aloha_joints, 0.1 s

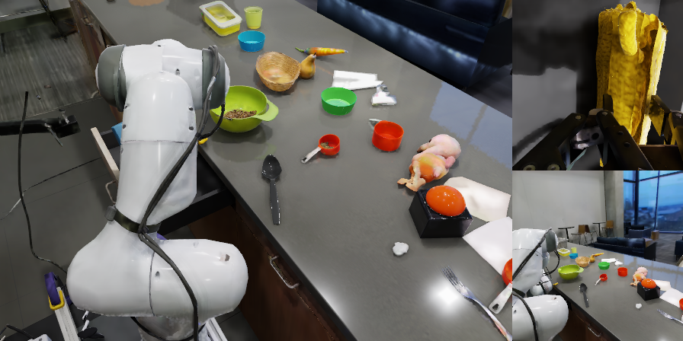R joints 57 45 8 -116 -35 202 98, 199 676 -43, 1 65 -76, 0 76 65, 41. Camera -50 -331 786, 40 60 -69, 83 -56 0
[0.990, 0.785, 0.133, -2.033, -0.613, 3.533, 1.702, 0.46]

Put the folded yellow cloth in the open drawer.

[1.018, 0.781, 0.101, -2.061, -0.578, 3.511, 1.709, 0.91]
